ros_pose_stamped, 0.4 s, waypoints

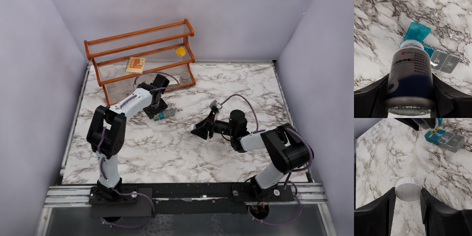R 270 -50 102, 33 93 -15, 83 -36 -42, 39. L 372 129 69, 35 11 -93, 60 -79 13, 49. Camera -155 47 962, 49 -2 -87, -1 -100 1
right_pose: {position: {x: 0.2703, y: -0.0501, z: 0.1019}, orientation: {x: -0.698, y: -0.294, z: -0.438, w: 0.484}}
right_gripper: {position: 0.0386}
left_pose: {position: {x: 0.3716, y: 0.1290, z: 0.0689}, orientation: {x: 0.927, y: 0.324, z: 0.188, w: 0.004}}
left_gripper: {position: 0.0493}

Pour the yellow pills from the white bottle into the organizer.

right_gripper: {position: 0.0246}
left_pose: {position: {x: 0.3622, y: 0.1316, z: 0.0688}, orientation: {x: 0.986, y: 0.119, z: 0.117, w: -0.026}}
left_gripper: {position: 0.0353}
